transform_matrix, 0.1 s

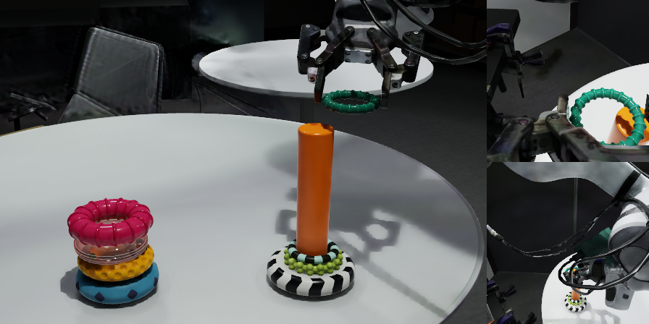R 425 -249 230, -3 85 -52, 100 4 1, 65. Camera 323 539 456, 26 -90 -36, -96 -27 0
matrix: -0.030 0.999 -0.026 0.425 0.518 0.038 0.854 -0.249 0.855 0.012 -0.519 0.230; gripper: 0.065

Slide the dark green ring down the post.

matrix: -0.002 1.000 -0.001 0.443 0.498 0.002 0.867 -0.241 0.867 0.002 -0.498 0.230; gripper: 0.024
